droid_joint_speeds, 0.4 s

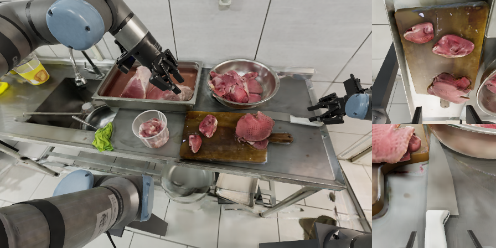R joints -94 -113 -124 -30 138 -87, 488 -350 314, 8 74 -67, 99 -10 0, 55. L joints -81 -67 -116 -92 58 280, 345 160 559, 0 -53 -85, 100 0 0, 51. Camera -51 21 919, 56 19 -81, 20 -98 -10

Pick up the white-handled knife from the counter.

[0.04, -0.11, -0.02, 0.17, 0.00, 0.05, 0.42, 0.00, 0.00, 0.00, 0.00, 0.00, 0.00, 0.41]
